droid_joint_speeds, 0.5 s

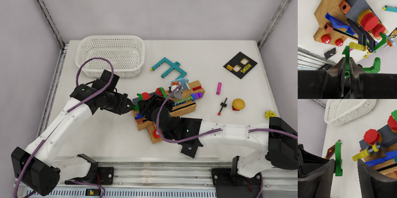R joints 72 84 57 4 49 62, 229 70 221, 89 36 -27, 9 -74 -67, 44. L joints -28 67 65 -59 5 -96, 227 129 196, 38 -31 -87, 83 -31 47, 7. Camera -182 46 958, 50 1 -86, 1 -100 -1

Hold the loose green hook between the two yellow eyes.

[-0.02, 0.04, 0.03, 0.00, 0.01, 0.00, 0.51, 0.00, 0.00, 0.00, 0.00, 0.00, 0.00, 1.00]
